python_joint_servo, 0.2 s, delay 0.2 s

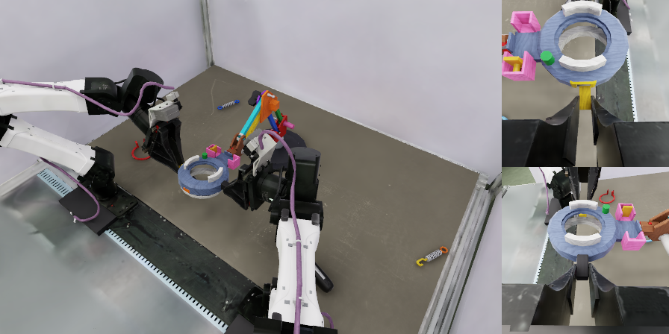R joints 28 43 29 -10 -63 -14, 117 -77 209, -6 98 -19, 99 3 -14, 16. L joints -36 47 37 -29 50 21, 108 78 190, -4 -92 -40, -98 -3 17, 16. Camera -230 -399 776, 54 42 -73, 60 -80 -1
right.servo_j([0.485, 0.752, 0.506, -0.175, -1.094, -0.252])
right.gripper.move(0.016)
left.servo_j([-0.626, 0.813, 0.640, -0.502, 0.865, 0.366])
left.gripper.move(0.016)

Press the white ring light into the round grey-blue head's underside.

right.gripper.move(0.000)
left.servo_j([-0.632, 0.815, 0.646, -0.484, 0.843, 0.363])
left.gripper.move(0.000)
